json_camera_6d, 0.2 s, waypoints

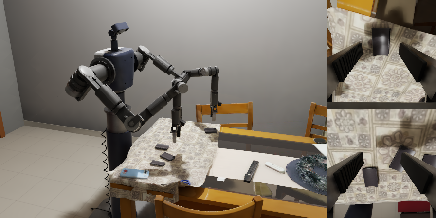R 77 176 1743, 1 94 35, -36 33 -87, 64. L 341 64 2035, 0 94 35, 0 35 -94, 64. Camera 869, 0 -94 -34
{"right": {"position": [0.077, 0.176, 1.743], "rotation": [0.933, 0.120, -0.338, -0.359, 0.328, -0.874], "gripper": 0.064}, "left": {"position": [0.341, 0.064, 2.035], "rotation": [1.000, -0.003, -0.003, -0.002, 0.345, -0.939], "gripper": 0.064}}

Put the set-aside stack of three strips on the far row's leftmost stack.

{"done": true}
